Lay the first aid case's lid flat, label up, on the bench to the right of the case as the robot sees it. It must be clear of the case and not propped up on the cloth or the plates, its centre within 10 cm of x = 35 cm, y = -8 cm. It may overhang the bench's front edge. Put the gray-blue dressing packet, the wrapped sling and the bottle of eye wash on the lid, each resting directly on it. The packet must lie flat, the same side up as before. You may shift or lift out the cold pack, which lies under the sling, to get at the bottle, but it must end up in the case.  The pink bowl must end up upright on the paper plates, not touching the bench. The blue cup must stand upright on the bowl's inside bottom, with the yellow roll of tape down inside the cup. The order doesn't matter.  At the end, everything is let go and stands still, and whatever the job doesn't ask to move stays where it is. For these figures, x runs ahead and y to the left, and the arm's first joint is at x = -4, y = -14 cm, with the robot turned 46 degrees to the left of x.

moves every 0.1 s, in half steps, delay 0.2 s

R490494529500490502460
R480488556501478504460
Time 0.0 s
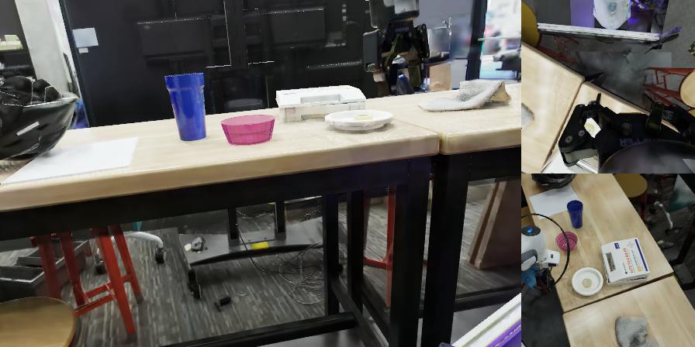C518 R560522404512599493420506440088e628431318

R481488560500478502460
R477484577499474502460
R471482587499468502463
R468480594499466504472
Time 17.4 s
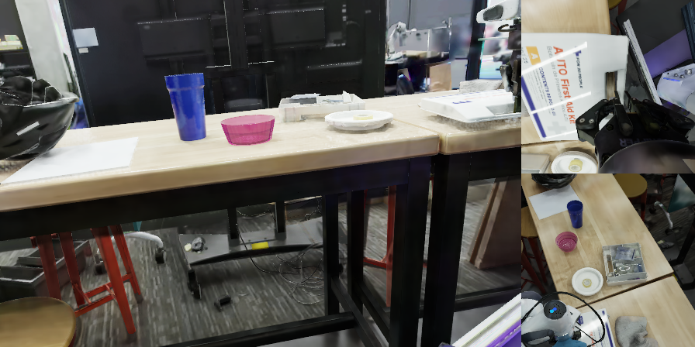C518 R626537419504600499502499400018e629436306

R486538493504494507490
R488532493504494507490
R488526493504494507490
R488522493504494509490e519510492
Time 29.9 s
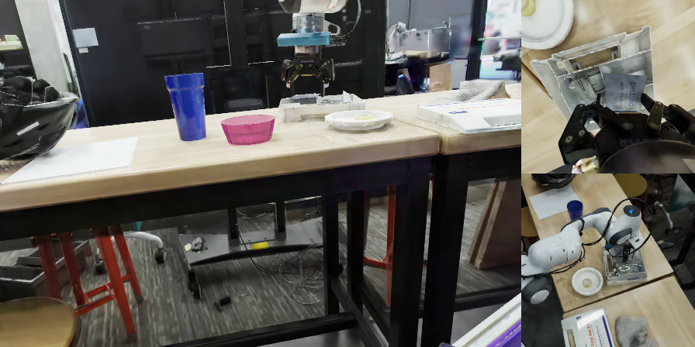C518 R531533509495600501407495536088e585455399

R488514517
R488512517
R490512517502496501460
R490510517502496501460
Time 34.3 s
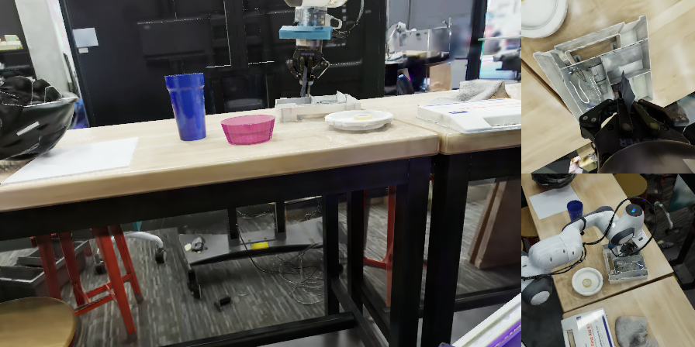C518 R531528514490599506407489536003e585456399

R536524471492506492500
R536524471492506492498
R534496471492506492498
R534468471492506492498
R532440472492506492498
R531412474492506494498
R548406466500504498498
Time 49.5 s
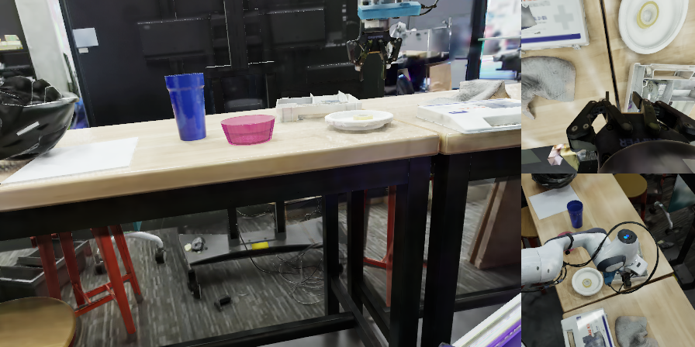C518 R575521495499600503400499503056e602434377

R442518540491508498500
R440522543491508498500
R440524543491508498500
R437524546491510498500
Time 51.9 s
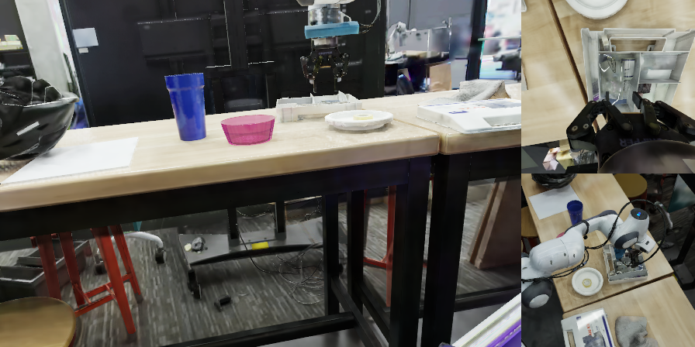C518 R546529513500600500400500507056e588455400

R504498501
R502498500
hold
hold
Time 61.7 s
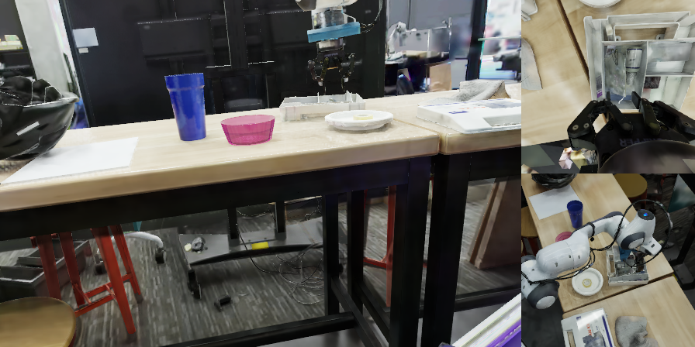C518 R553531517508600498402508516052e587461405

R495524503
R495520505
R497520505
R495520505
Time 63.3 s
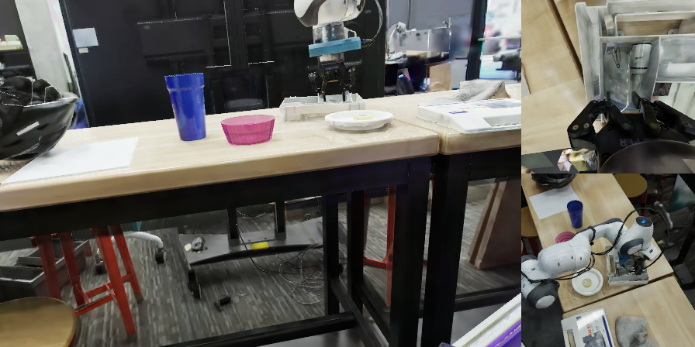C518 R553539517508600499401508515052e587461404

R498504499
R498504499
R498504499
R500502498498498500484
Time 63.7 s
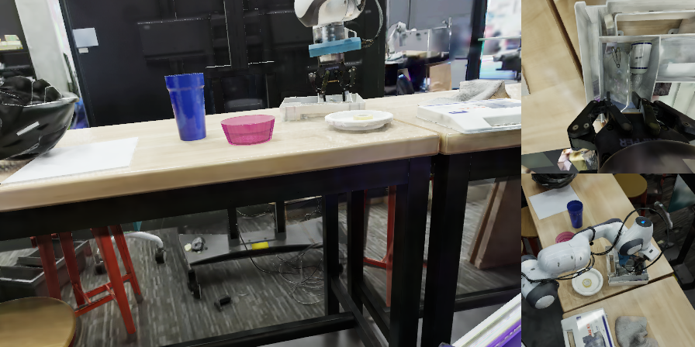C518 R553539517507600499401507515052e587460404

R503500497498498500484
R505498497499498502482
R507498496500500502492
R507500496498500500491
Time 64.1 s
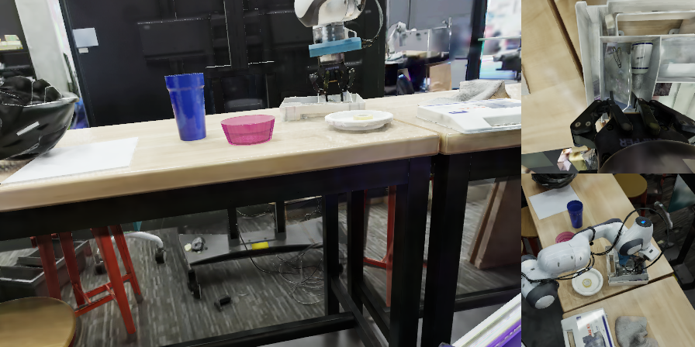C518 R554539517507600499401507515038e587460404

R505502495498500500495
R503500495498500500492
R503504493496500501495
R503498495496500501492
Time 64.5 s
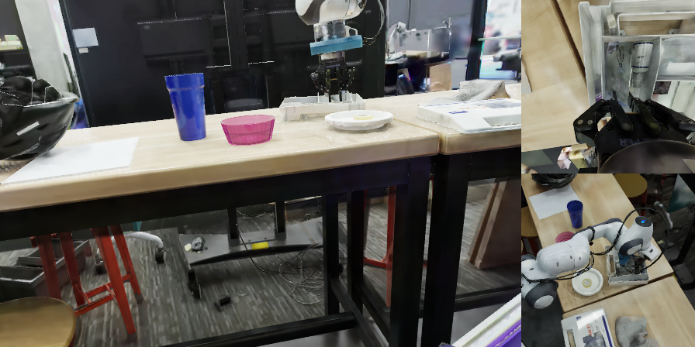C518 R554538518507600500401507514027e588459403

R501496494496500501495
R501494494496500501492
R496494491
R498492490496500501492
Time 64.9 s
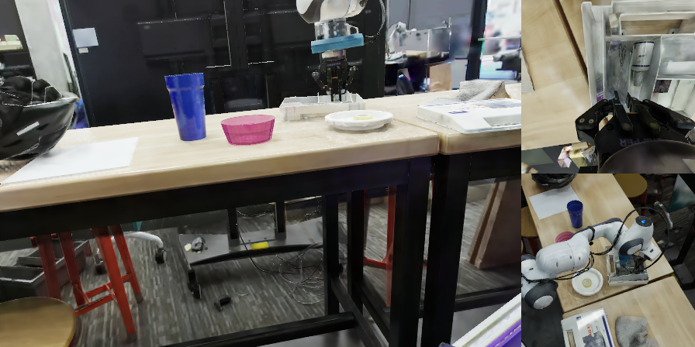C518 R555537518507600501401507514019e588459403

R496492491494500501495
R495490489494500501493
R495486489494500501494
R493488489494500501494
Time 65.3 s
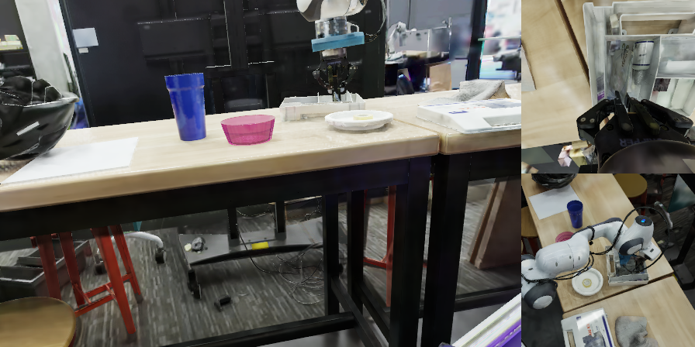C518 R555536518507600501401507514013e588458403

R494488491
R494484491494500501495
R492484492
R492482494494500501495
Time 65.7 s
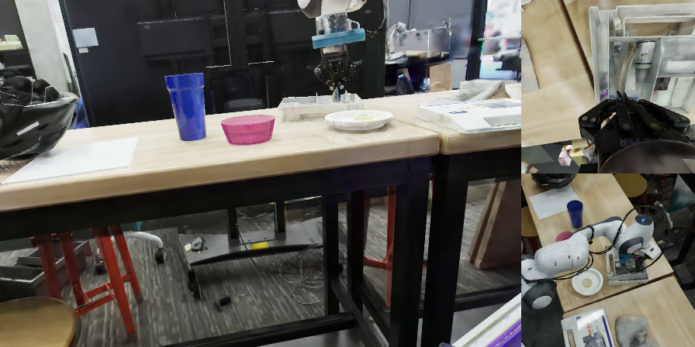C518 R556534518507600501401507514005e588458402

R492478494494500501495
R492476494
R493474496
R493474497
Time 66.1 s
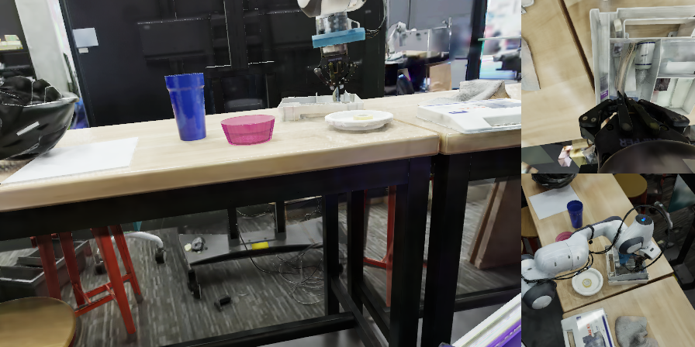C518 R555533517507600500401507514004e588458402

R493472497
R494472499
R494472499
R496476499
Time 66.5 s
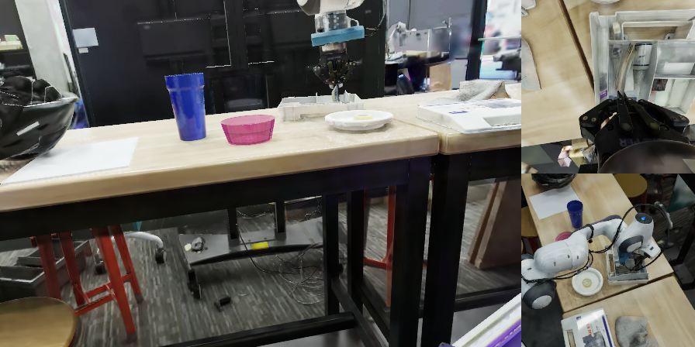C518 R555532517507600500401507514003e588458402

R498480500
R500482500
R500482500
R500482500
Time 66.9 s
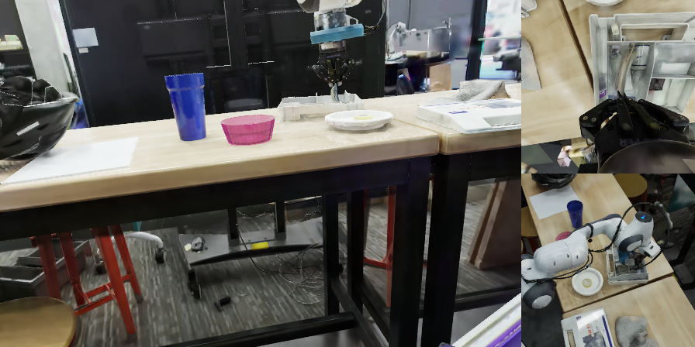C518 R554531517507600500401507514003e588458402

R499484504
R499488506
R500496508
R500500508
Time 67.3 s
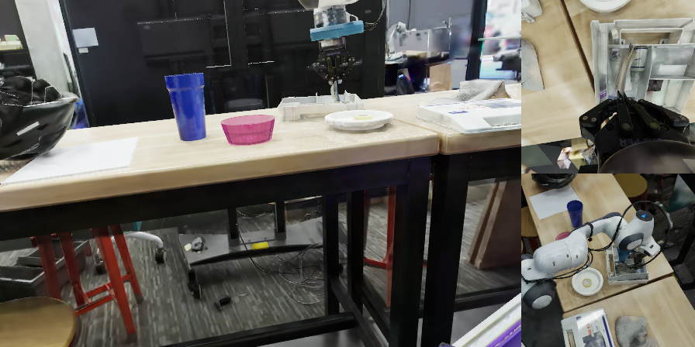C518 R554529516507600498401507514003e588458403

R499502504
hold
hold
hold
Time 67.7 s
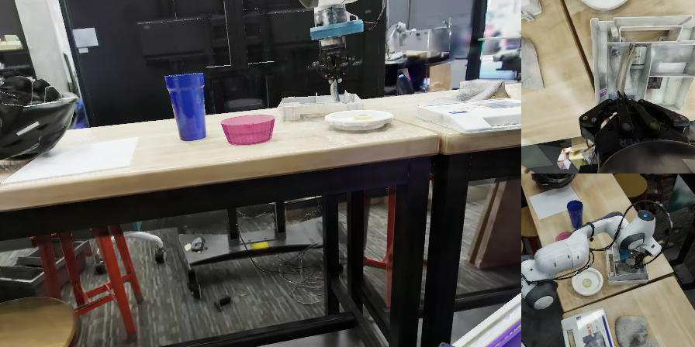C518 R554529517507600498401507514003e588459404

hold
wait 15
R501502498
hold
hold
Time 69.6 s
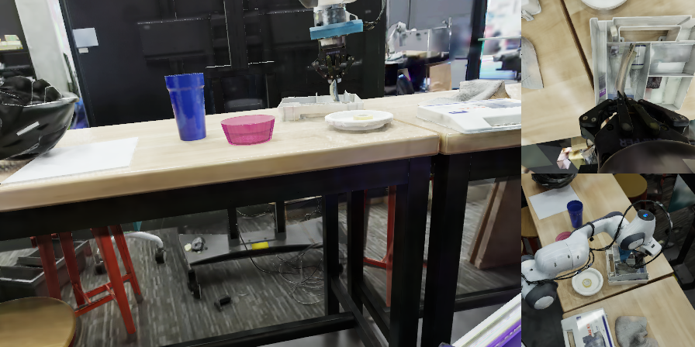C518 R554529517506600498401507514003e588459404

hold
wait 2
R500468500
R500436500
R506406492501498496497
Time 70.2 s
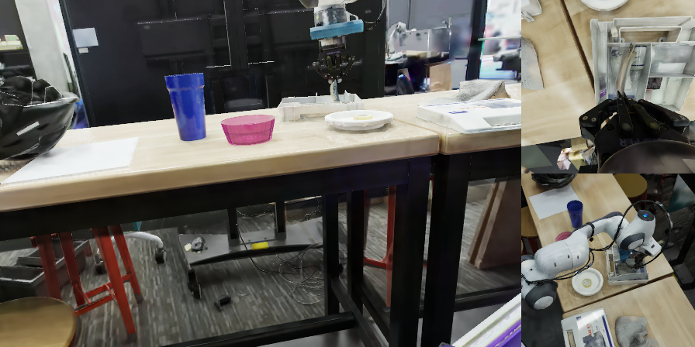C518 R554529517506600498401507514004e588459403

R513386487502496491497
R532416468504492483497
R548454452506488472497
R554486442505486468497
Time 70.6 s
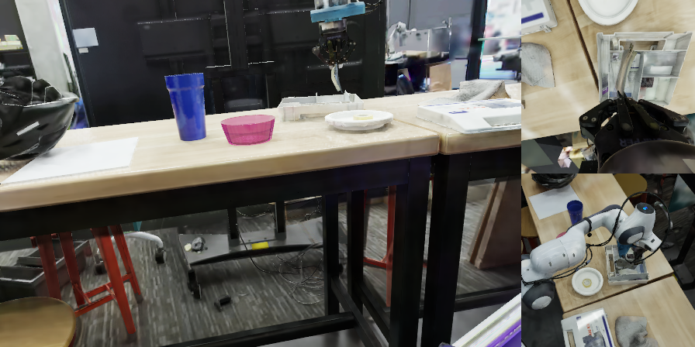C518 R555517514507600498401508513003e589456401

R561506428504484466497
R565510425506482466497
R565510427507482470497
R564508423507482470497
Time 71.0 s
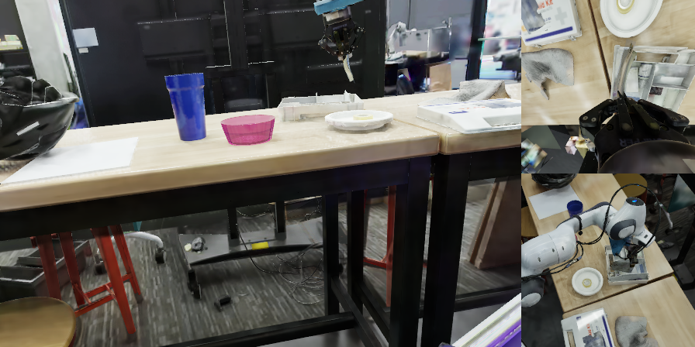C518 R562512506522597500403522507003e589448393

R566506421507482470497
R563506426508482472497
R561506426510482471497
R559506427512484471497
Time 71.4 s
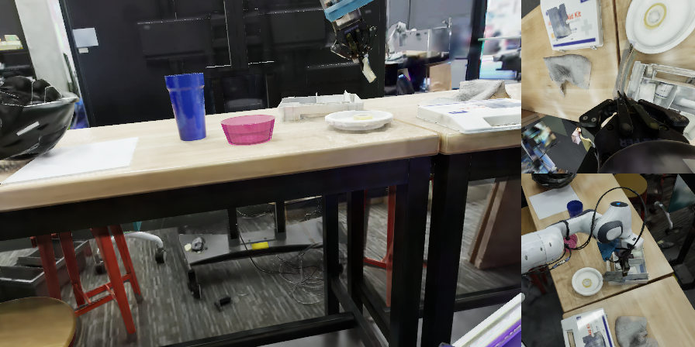C518 R571514494538592502408538499003e592439382

R556504432512484473497
R554504430512484473497
R556502432512484473497
R553500434514484474497
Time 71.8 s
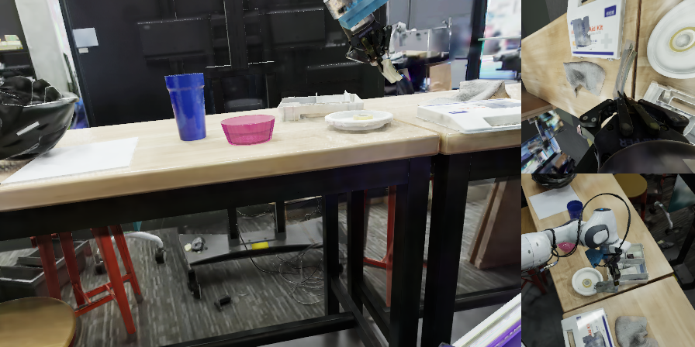C518 R579515484551586506415551491003e595433373

R551500435514482474497
R550500433514482472497
R547500438513482474497
R545506436513482474497
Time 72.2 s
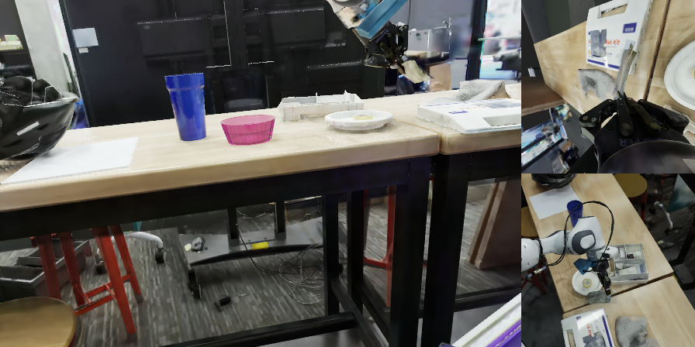C518 R589516471565575513426566485003e601429362

R547510436513482474497
R545512438513482474497
R533524455512486481497
R518530473512490489497
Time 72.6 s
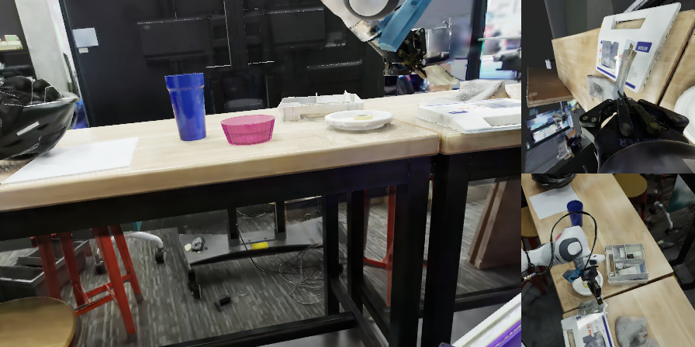C518 R597518461573565520438576480003e607427354

R506530492511494495497
R497528505512496497497
R493524512510496500497
R490518517510496500497
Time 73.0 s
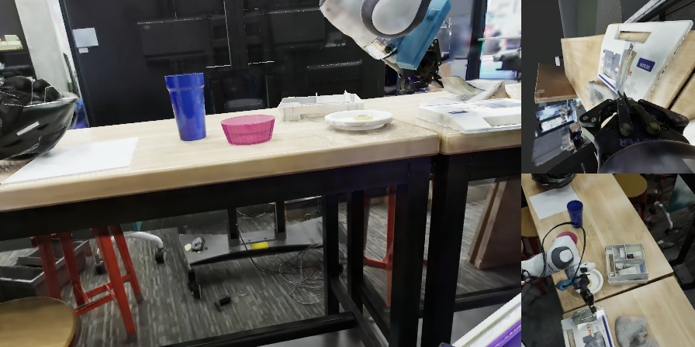C518 R602524453578559523445581478003e609426350

R487516522511496502497
R485516524511496502497
R484518526509496502497
R484518528509498502497
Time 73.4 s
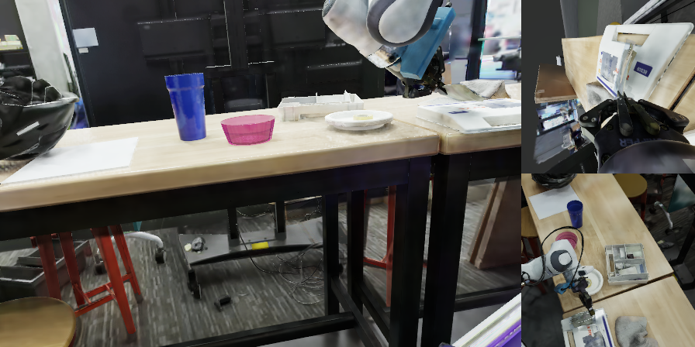C518 R603527452578558524446582478003e609426350

R484516528509498502497
R484510528509498502497
R484504528509498502497
R484500528509498504497
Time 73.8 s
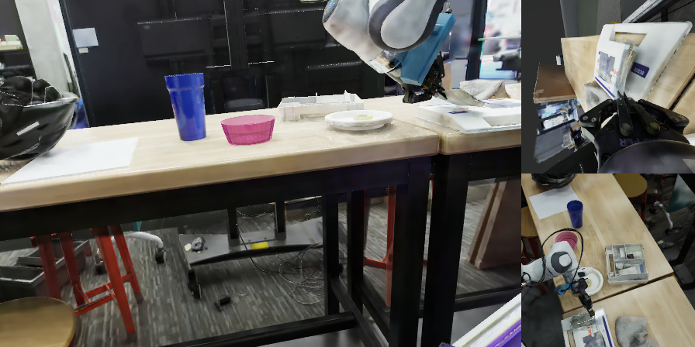C518 R603530451578557525447582478003e609426351

R484500530509498504497
R484500530509498504497
R487498526507498503497
R492498520
